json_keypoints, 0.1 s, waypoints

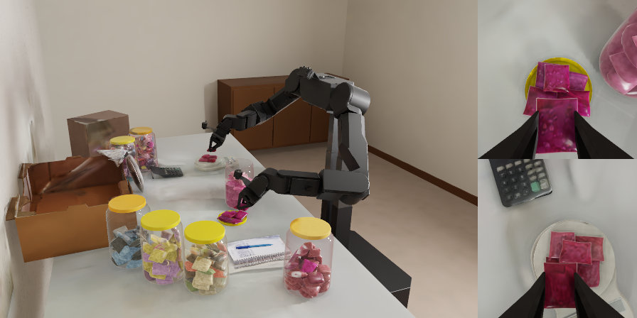R 412 -372 108, 48 -20 -85, -39 -92 -1, 29. L 464 226 75, 41 -45 -79, -75 -66 -1, 36. Camera 981 1630 809, -32 -88 -34, -94 34 0
{"right": {"points": [353.8, -347.9, 210.0, 421.2, -349.6, 107.8, 402.1, -394.5, 107.6]}, "left": {"points": [415.3, 280.7, 170.0, 443.5, 207.7, 75.0, 485.1, 244.5, 75.2]}}

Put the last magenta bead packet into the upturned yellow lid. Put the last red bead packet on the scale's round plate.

{"right": {"points": [344.5, -369.9, 192.1, 412.2, -380.8, 91.7, 394.8, -416.1, 91.5]}, "left": {"points": [429.0, 269.3, 144.6, 461.2, 196.8, 51.8, 495.6, 225.5, 52.1]}}
